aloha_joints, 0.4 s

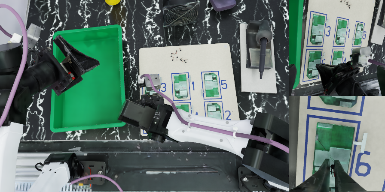R joints 69 111 73 -31 27 54, 192 58 39, 54 13 -83, 19 -98 -3, 3. L joints 4 56 60 -47 28 -36, 258 228 257, 68 -41 -61, 19 -71 68, 87. Camera 3 11 850, 29 9 -95, 4 -100 -8
[0.076, 0.985, 1.051, -0.826, 0.485, -0.628, 0.99, 1.212, 1.940, 1.268, -0.548, 0.479, 0.946, 0.04]

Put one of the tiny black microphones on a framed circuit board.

[0.076, 0.985, 1.051, -0.826, 0.485, -0.628, 0.99, 1.218, 1.922, 1.265, -0.525, 0.510, 0.951, 0.01]
